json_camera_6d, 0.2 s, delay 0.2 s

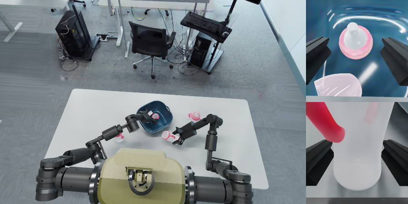R 153 274 1262, -62 50 61, -2 -78 63, 63. L 7 119 1390, 47 5 88, 62 70 -37, 66. Camera 1289, 1 -53 -85
{"right": {"position": [0.153, 0.274, 1.262], "rotation": [-0.788, -0.373, -0.490, -0.020, -0.780, 0.626], "gripper": 0.063}, "left": {"position": [0.007, 0.119, 1.390], "rotation": [0.634, -0.715, -0.295, 0.616, 0.698, -0.367], "gripper": 0.066}}

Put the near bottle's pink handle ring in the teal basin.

{"right": {"position": [0.152, 0.272, 1.262], "rotation": [-0.784, -0.373, -0.497, -0.020, -0.784, 0.620], "gripper": 0.023}, "left": {"position": [0.015, 0.138, 1.344], "rotation": [0.741, -0.552, -0.383, 0.387, 0.817, -0.428], "gripper": 0.068}}
